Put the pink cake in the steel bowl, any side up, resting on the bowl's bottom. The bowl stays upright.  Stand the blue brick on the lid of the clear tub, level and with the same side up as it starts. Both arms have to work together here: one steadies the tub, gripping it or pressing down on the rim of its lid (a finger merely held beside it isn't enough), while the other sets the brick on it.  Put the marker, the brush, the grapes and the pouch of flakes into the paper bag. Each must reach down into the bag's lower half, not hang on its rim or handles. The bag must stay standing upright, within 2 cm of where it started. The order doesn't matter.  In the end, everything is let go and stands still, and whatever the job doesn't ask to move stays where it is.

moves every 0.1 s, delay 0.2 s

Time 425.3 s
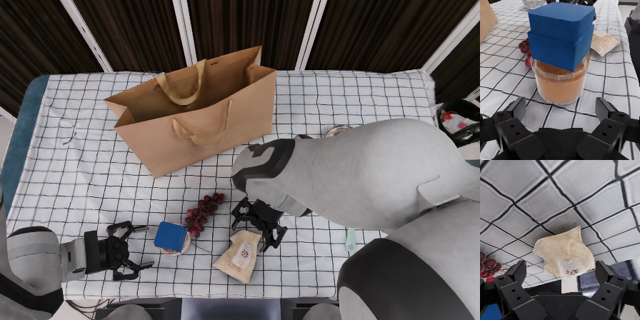C568 R505708273460576449578499438085e542555250 L441707271583551523527500404084e419560260

R498517503
R497513505
R496511505
R497510505502499501460
R497510504502499501460
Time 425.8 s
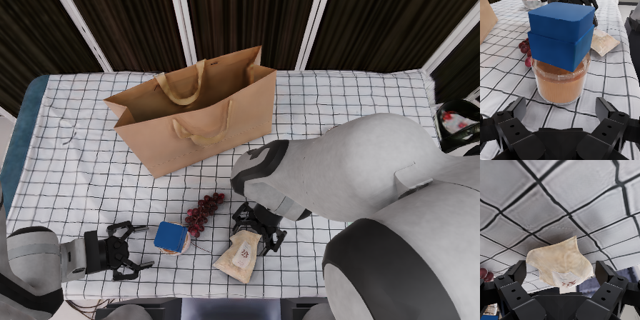C568 R505711272461576448578498438085e541557254 L441707271583551523527500404084e419560260

R498509503501499500460
R499508502501500500460
R500507502501500500460
R500507502501500500460
R501506502500500499460
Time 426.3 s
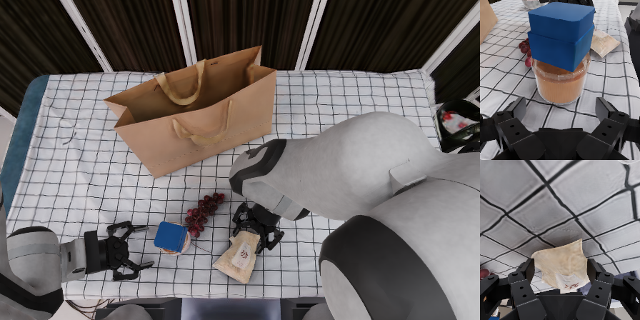C568 R504712272461576449579499438065e541557254 L441707271583551523527500404084e419560260

R501506502
R501506502
R501506502
R501506502
R501496502
R501485501
R499462505499503498490
R497439508499505496490
R493420516497512493490
R496431513498511494490
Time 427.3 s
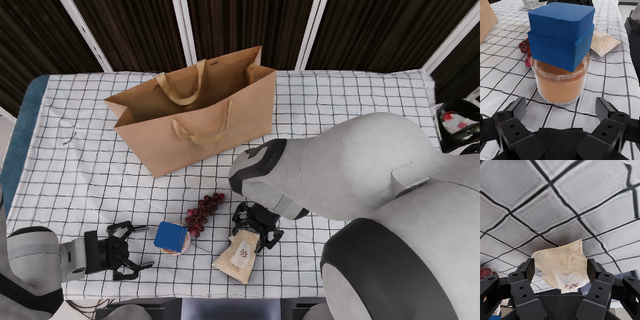C568 R503708274461577449578498438064e542555250 L441707271583551523527500404084e419560260

R497429516497515492490
R499430518495518490490
R498427522493521487490
R497424527493523486490
R497424530493524485490
